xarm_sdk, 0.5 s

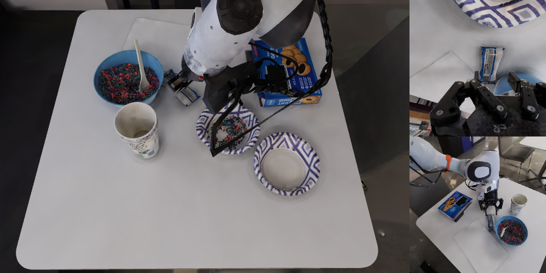R 606 -223 66, -34 -24 -91, 59 -81 -1, 60. Camera 1069 -230 669, -45 5 -89, 12 99 0
arm.set_servo_cartesian([606.3, -223.1, 66.1, -179.4, 24.9, 36.5])
arm.set_gripper_position(572)

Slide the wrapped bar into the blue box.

arm.set_servo_cartesian([590.5, -233.6, 31.6, -179.9, 26.1, 36.7])
arm.set_gripper_position(573)
